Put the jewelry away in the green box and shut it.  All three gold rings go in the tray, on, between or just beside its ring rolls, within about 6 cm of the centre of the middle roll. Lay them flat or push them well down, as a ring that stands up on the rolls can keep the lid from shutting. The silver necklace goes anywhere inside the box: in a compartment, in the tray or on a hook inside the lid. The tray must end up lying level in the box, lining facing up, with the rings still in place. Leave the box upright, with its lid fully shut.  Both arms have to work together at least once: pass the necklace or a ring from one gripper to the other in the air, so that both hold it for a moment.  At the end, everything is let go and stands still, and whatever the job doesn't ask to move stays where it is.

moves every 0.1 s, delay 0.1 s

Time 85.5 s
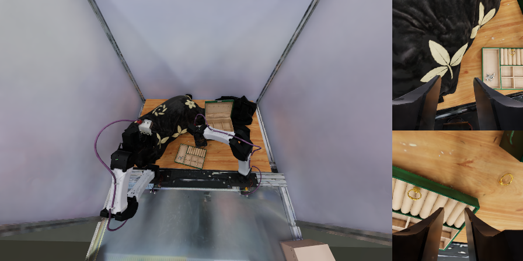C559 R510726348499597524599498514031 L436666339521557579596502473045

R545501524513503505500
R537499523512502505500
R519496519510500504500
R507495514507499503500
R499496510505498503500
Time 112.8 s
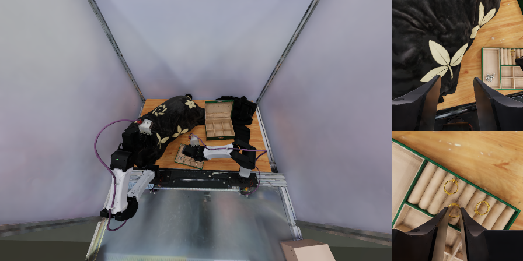C559 R493730340486575565598499522018 L436666339521557579596502473045

R497498500
R497498500
R497498500500500501515
R498498500500500501515
R499499500500500501513
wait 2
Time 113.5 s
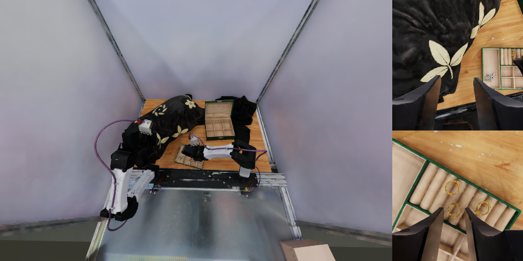C559 R493730340486575565598499522031 L436666339521557579596502473045

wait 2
R499489499
R499479499
R497475495497504501500
R496474492495509501500
R497480488490516501500
R500490484485522499500
R504504480481526497495
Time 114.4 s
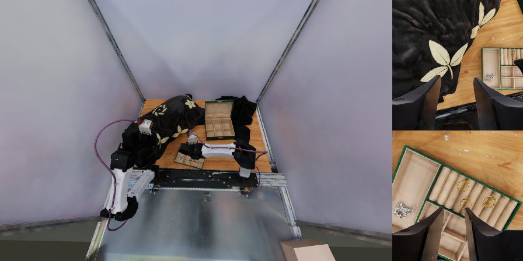C559 R487719339489577563599505511031 L436666339521557579596502473045

R508513475477528495495
R510514472476529495493
R509510471476530495500
R510507477482523496500
R513506483487515495500
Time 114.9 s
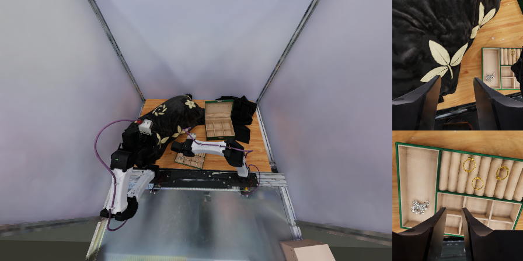C559 R482721333505589545598506479024 L436666339521557579596502473045

R517505488492508495500
R513503492494505496500
R509503494496503497500
R508502495496502497500
R506502496497501498500
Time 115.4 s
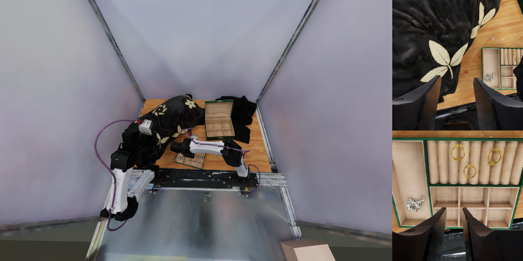C559 R485722330510591540596502472024 L436666339521557579596502473045

R505502498
R502501499
hold
hold
hold
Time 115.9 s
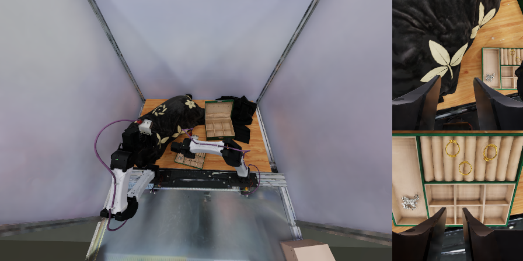C559 R486722329511592538596500472024 L436666339521557579596502473045

hold
R501509501
R501516502
R501523502
R501526502
R499524503
R498518503
R498515503
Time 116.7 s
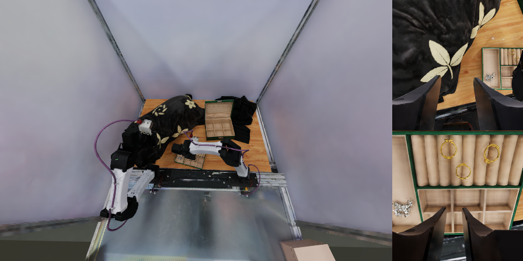C559 R487728329512592538596499472024 L436666339521557579596502473045

R499514503
R500516503
R501517503
R501517503499500500500
R501514503
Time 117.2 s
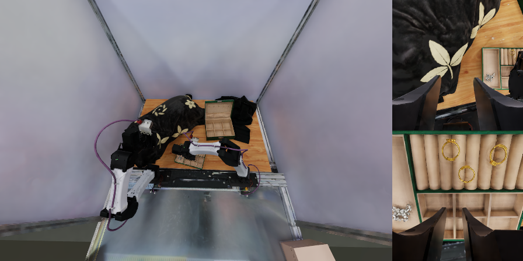C559 R486731329511592538596500472024 L436666339521557579596502473045

R501511503
R501508502
R502508501
R502507501
R502507501
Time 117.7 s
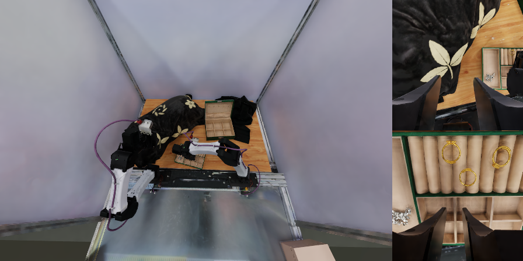C559 R486733330511592537596501471024 L436666339521557579596502473045

R502506501
R501504501
R500502501
hold
hold
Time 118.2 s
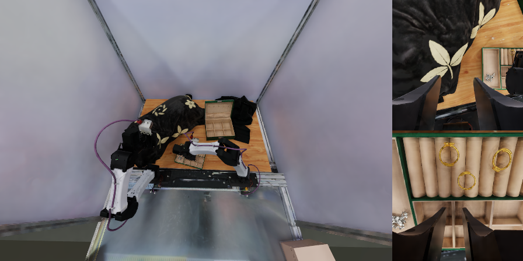C559 R487734330511592537596500472024 L436666339521557579596502473045

hold
R500499500500501500476
R500499500501501500476
R500499500500501500486
hold
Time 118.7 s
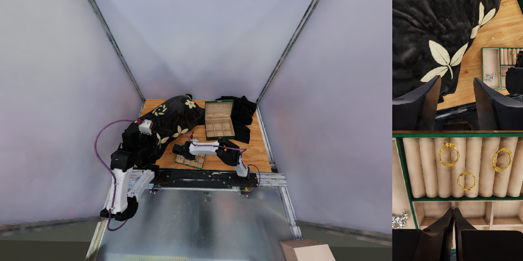C559 R487734330511592537596500471003 L436666339521557579596502473045

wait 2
R500487499
R500476499500499500497
R500457499 L513505505502503499500
R499441500500497500497 L525510510505506498500
R507434507501496501497 L543517518508511496500
R520433512501494501497 L548520524510509494500
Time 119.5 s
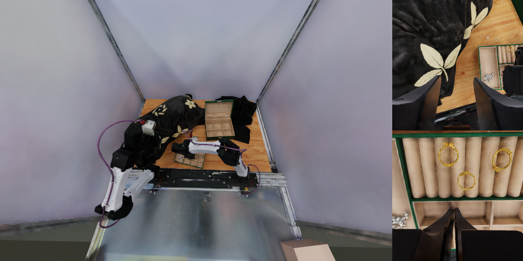C559 R486727330513592536596498472003 L442669339529556577593502464045

R543448520500492500497 L550517532513505491500
R557459528500491501497 L554513534515505490500
R565472532500489501497 L558510536515507489500
R564482533500487501497 L561509536515509488500
R555487533500486502497 L563509535516510488500
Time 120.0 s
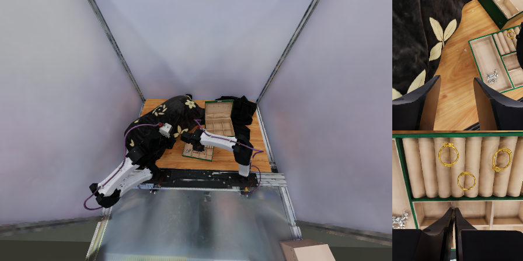C559 R509714339515593533597493477003 L464682347546547576585501448045

R550489534501484504497 L565507533517512487500
R549488535502484504497 L568504530517515487500
R550488536503483504497 L569501529518516486500
R550487537503483504497 L570500527518517486500
R550488538504482504497 L570499524519519486500
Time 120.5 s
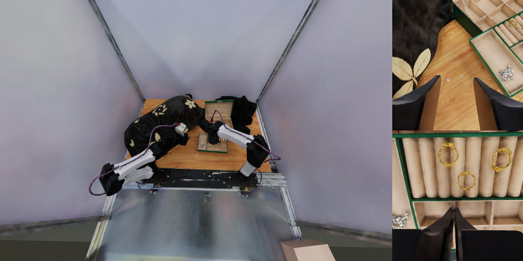C559 R531714350513595529599492485003 L484693358557538573579501439045

R545489541504482503497 L565494520519518486500
R539490545504482503497 L558489517518517486500
R523491549505484503497 L540483508515512488500
R510492555506487504497 L525477502512509489500
R495492562507489504497 L515474498509506491500
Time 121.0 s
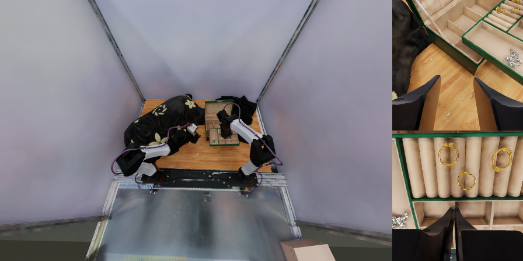C559 R552715362509596525600492495003 L502701365570525567569502427045

R487491565508492504497 L510479497507505494500
R484489561509493504497 L507487496505504496500
R486488557509496504497 L506490496504503498500
R491487540508497504497 L504492496503503498500
R493485526508497504497 L503496497
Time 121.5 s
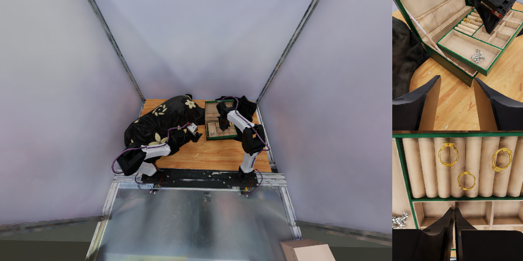C559 R550717382506596526600493502003 L505696365574516565566503425045

R495485515507498503497 L501498498
R494484513507498503497
R494484513507498503497
R494484513507498503497
R495485512507498503497
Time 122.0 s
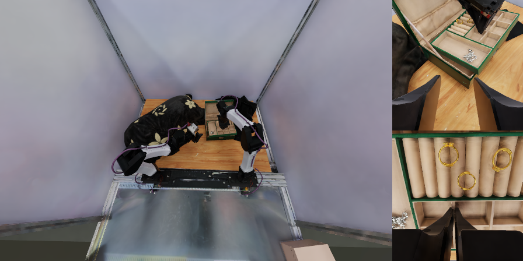C559 R550716383505596527600494503003 L506695365575515565565503424045

R496488510506499503497 L498501500
R497491507505500502497 L499502500
R498492505504500502497 L499503500
R499492504503500501497 L499503499
R499493502 L499503500
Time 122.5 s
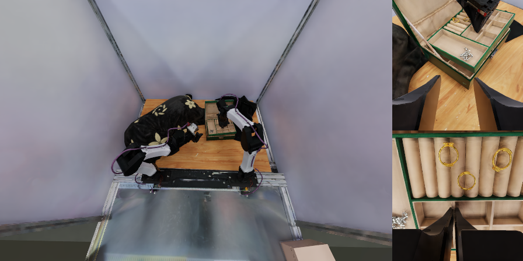C559 R549715385504595530600495504003 L506695365575514565565503424045

R500494501 L499503500
R501497500 L499502500
hold
R501502499
R501502499
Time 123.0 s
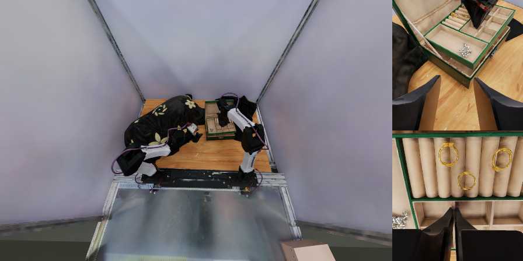C559 R549713386503595532600496504003 L506695364575515565565503424045

R501502499
R501502499
R501502499
R501502499
R501502499
R500502499
R499507499501501500497
R497512499503502500497
R497515499503502500497
R497517498
R499511499
R499507500
R499506499
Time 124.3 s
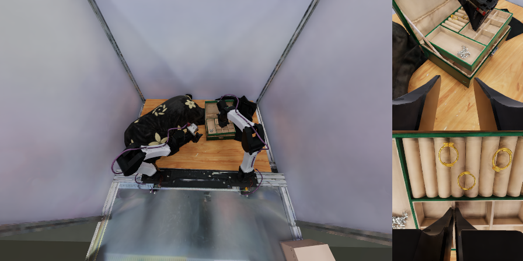C559 R549716387502594535600497503003 L506695364575515564565503424045

R500507497
R500506496
R500503497
hold
hold
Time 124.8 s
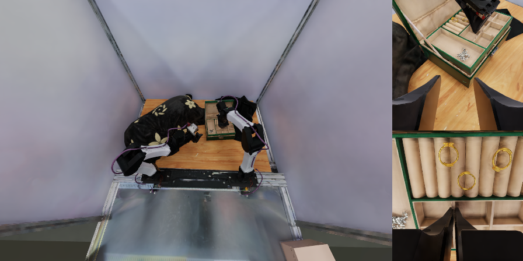C559 R548718386503594534600496501003 L506695364575515564565503424045

hold
hold
hold
hold
hold
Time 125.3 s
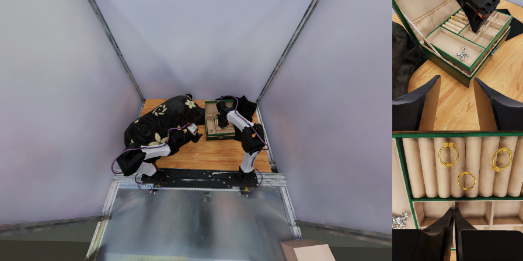C559 R548718386504594535600496501003 L506695364575515564565503424045

hold
R498502499
R497503500
R496505500
R496507501
R497511501
R499514501501500500497
R500513501
R500512502501500501497
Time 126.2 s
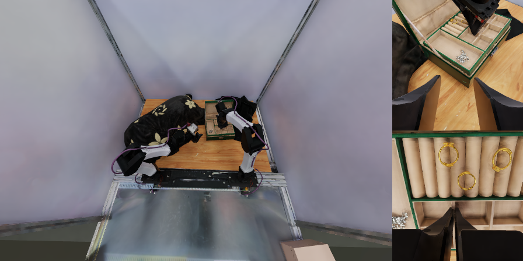C559 R548720385503594535600496502003 L506695364575515564565503424045

R500509504503500503497
R500510503503500504497
R501509502504500505497
R499506503504499505497
R498504503502499504497
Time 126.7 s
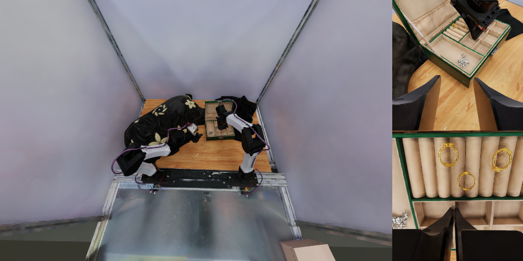C559 R548724385502592539600497501003 L506695364575515564565503424045

R498503503501499504497
R498503503500499503497
R499503503500499503497
R499502502
R499502502
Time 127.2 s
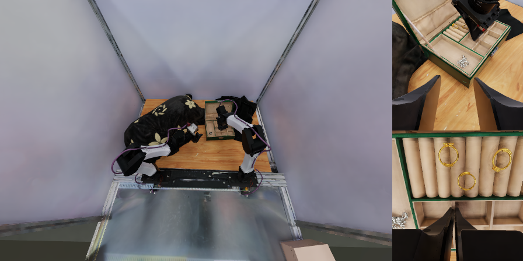C559 R547724385501592540600498501003 L506695364575515564565503424045

R499502502
R499502501
hold
hold
hold
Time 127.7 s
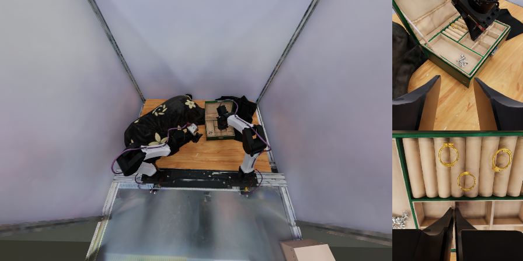C559 R547724386499591540600500502003 L506695364575515564565503424045

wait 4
R500501500499500500519
R500501500499500500519
R500501500499500500517
hold
hold
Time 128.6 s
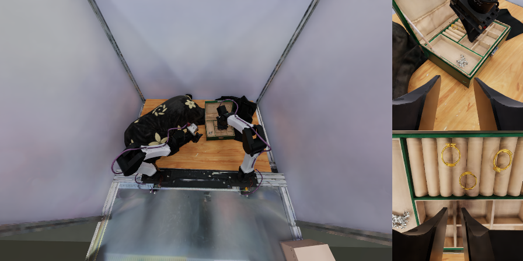C559 R547724386498591541600501502021 L506695364575515564565503424045

R501502499
R501501499
R501486499
R501471499
R508455503503497501507
R516446507507493503507
R534449510513486507511
